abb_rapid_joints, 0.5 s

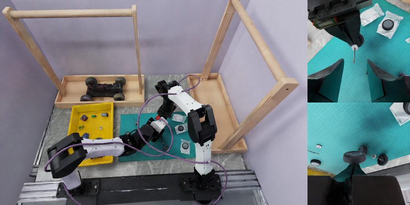R joints 23 116 97 -75 -4 58, 310 -129 96, -9 5 -100, -57 -82 1, 1. L joints -65 100 54 21 -22 2, 264 -95 120, 70 -60 -38, -70 -69 -20, 42. Camera -156 -49 972, 57 -3 -82, -5 -100 1
T_ROB_R: MoveAbsJ [22.5,116.2,96.9,-74.7,-3.7,57.6], vmax, fine, tool0;
T_ROB_R: g_MoveTo 1.0;
T_ROB_L: MoveAbsJ [-65.5,100.3,53.9,21.4,-22.0,2.4], vmax, fine, tool0;
T_ROB_L: g_MoveTo 42.0;

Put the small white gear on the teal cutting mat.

T_ROB_R: g_MoveTo 0.0;
T_ROB_L: MoveAbsJ [-64.2,105.4,57.7,24.1,-21.0,2.9], vmax, fine, tool0;
T_ROB_L: g_MoveTo 41.8;
